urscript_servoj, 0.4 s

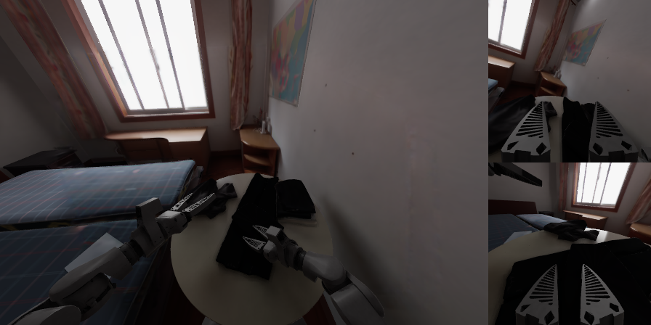R joints -85 -16 -10 -127 -11 -20 32, 404 9 48, 62 64 -45, 74 -67 7, 59. L joints 99 15 -28 -144 -47 27 -25, 439 204 261, 87 -46 -14, -39 -84 37, 119. Base. Camera 49 25 668, 84 1 -54, 0 -100 -2
servoj([-1.4811, -0.2801, -0.1828, -2.2102, -0.1891, -0.3523, 0.5653]) # right
rq_move(130) # right
servoj([1.7319, 0.2549, -0.4887, -2.5153, -0.8208, 0.4717, -0.4317]) # left
rq_move(2) # left
set_base([0.000, 0.000, 0.0000])

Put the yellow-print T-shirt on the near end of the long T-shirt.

servoj([-1.4771, -0.2793, -0.1861, -2.2001, -0.1935, -0.3451, 0.5633]) # right
rq_move(128) # right
set_base([0.000, 0.000, -0.0001])
